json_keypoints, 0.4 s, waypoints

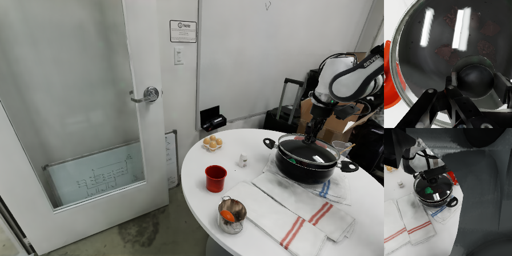R 605 -127 181, 0 1 -100, 0 100 1, 46. Camera 328 713 595, 72 -51 -46, -57 -82 2
{"arm": {"points": [605.5, -127.6, 301.5, 605.1, -159.4, 181.2, 604.9, -93.6, 181.8]}}

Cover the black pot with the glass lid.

{"arm": {"points": [605.1, -129.2, 295.7, 604.6, -141.4, 175.6, 604.7, -115.9, 175.7]}}
